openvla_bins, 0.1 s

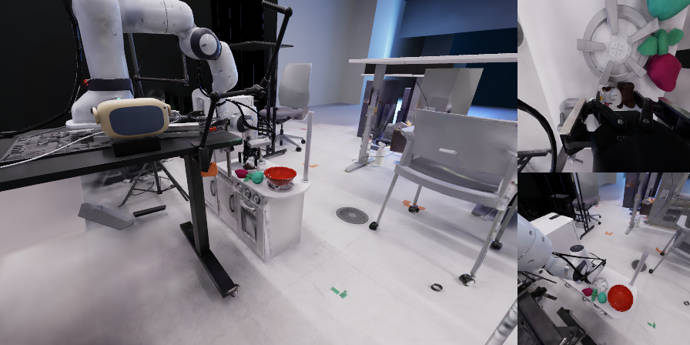R -48 -32 1348, 1 92 39, -81 24 -54, 75. Camera 526, 0 -92 -40

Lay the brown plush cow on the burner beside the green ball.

128 128 128 128 128 128 100
